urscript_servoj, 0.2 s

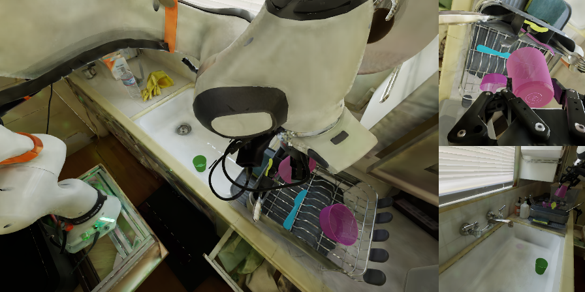R joints -34 4 -13 -106 11 133 10, 478 -485 493, 33 -20 -92, 86 47 21, 61. Camera 198 -474 837, 44 40 -81, 67 -74 0
servoj([-0.6021, 0.0761, -0.2303, -1.8472, 0.1839, 2.3175, 0.1791])
rq_move(78)

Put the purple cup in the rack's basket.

servoj([-0.6202, 0.1590, -0.2487, -1.7808, 0.1901, 2.3279, 0.2232])
rq_move(194)
